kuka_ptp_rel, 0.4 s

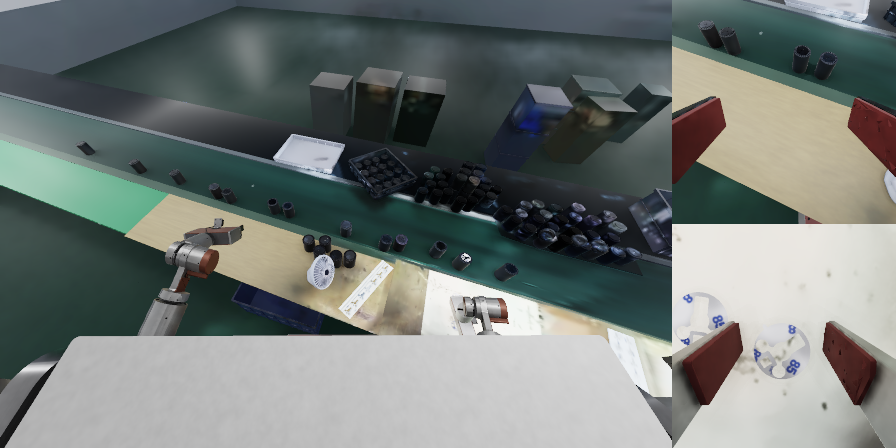R joints 89 -87 -74 -75 -17 70 79, 254 -515 17, 0 -34 -94, -100 -1 0, 56. L joints -84 -88 105 -114 12 62 -18, 556 422 294, 74 1 -68, 3 -100 2, 84. Torso joints 272. Base. Camera 62 2 1005, 59 0 -81, 0 -100 0

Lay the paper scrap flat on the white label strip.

R: PTP_REL {A1 -1.34, A2 -0.04, A3 0.28, A4 -8.95, A5 0.56, A6 6.93, A7 -2.33}
R: GRIP(40.8)
